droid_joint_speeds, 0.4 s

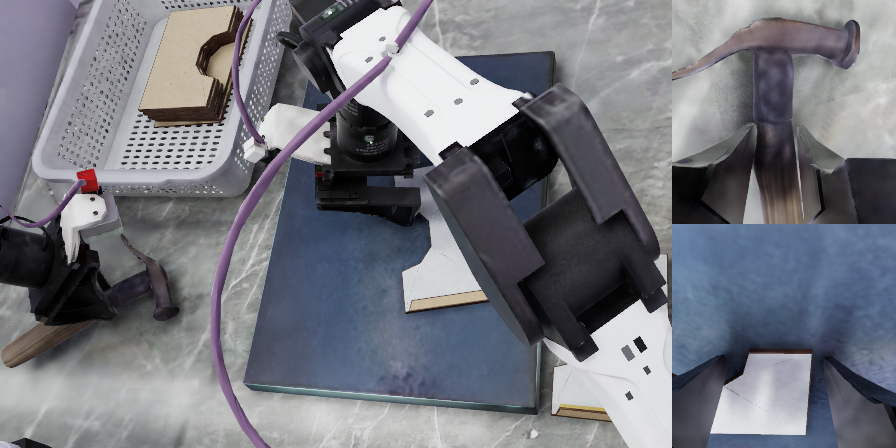R joints 38 138 122 -67 -15 -60, 369 10 40, -7 29 -95, 99 17 -2, 72. L joints 21 89 50 -51 29 77, 240 344 33, 18 -46 -87, -84 -54 11, 30. Camera -19 -189 717, 43 33 -84, 13 -95 -30

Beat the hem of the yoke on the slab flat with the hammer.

[0.00, 0.00, 0.00, 0.00, 0.00, 0.00, 0.16, 0.00, -0.01, 0.00, 0.01, 0.00, -0.01, 1.00]
